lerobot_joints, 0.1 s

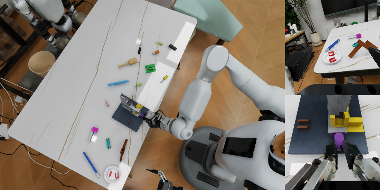R joints 43 76 -91 108 145 26 72, 538 5 31, 70 -7 -71, -10 -100 0, 17. L joints 106 -81 -48 -142 -7 8 0, 399 313 139, 100 9 -3, 8 -97 -24, 102. Camera 450 205 1100, 13 -28 -95, -91 -41 0
{"right_j1.pos": 42.6, "right_j2.pos": 76.3, "right_j3.pos": -91.4, "right_j4.pos": 107.7, "right_j5.pos": 144.9, "right_j6.pos": 26.1, "right_j7.pos": 71.6, "right_grip.pos": 17, "left_j1.pos": 106.2, "left_j2.pos": -81.0, "left_j3.pos": -47.9, "left_j4.pos": -141.9, "left_j5.pos": -6.5, "left_j6.pos": 8.2, "left_j7.pos": -0.4, "left_grip.pos": 100}

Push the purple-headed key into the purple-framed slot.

{"right_j1.pos": 42.5, "right_j2.pos": 76.0, "right_j3.pos": -91.4, "right_j4.pos": 107.3, "right_j5.pos": 144.9, "right_j6.pos": 25.6, "right_j7.pos": 71.2, "right_grip.pos": 0, "left_j1.pos": 106.2, "left_j2.pos": -81.0, "left_j3.pos": -47.9, "left_j4.pos": -141.9, "left_j5.pos": -6.5, "left_j6.pos": 8.2, "left_j7.pos": -0.4, "left_grip.pos": 100}
